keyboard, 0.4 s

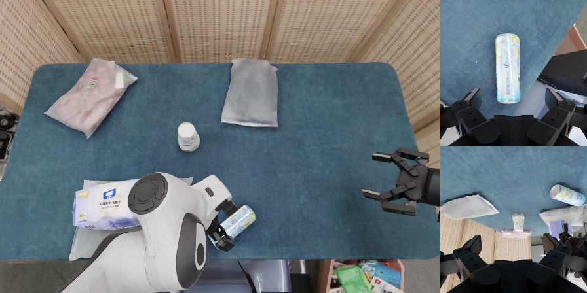R 354 592 156, -73 58 37, -44 3 -90, 85. L 6 712 48, 34 94 -9, 58 -28 -77, 85. Camera 851, 1 94 35, 100 -1 0

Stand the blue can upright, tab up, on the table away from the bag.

L> d1 f9 s2
